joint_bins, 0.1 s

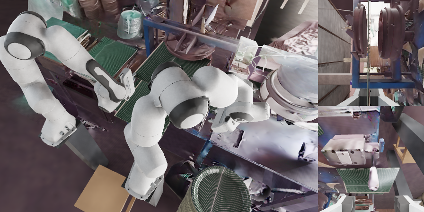R joints -33 8 -9 -132 33 103 75, 370 -510 236, 0 70 -72, -100 0 0, 45. L joints -25 7 -29 -153 129 99 -28, 400 3 268, 100 -6 3, 3 -1 -100, 2. Camera -232 -501 1121, 49 26 -83, 47 -88 0

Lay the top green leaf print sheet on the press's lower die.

128 128 128 128 128 128 128 147 131 132 131 135 134 131 129 0
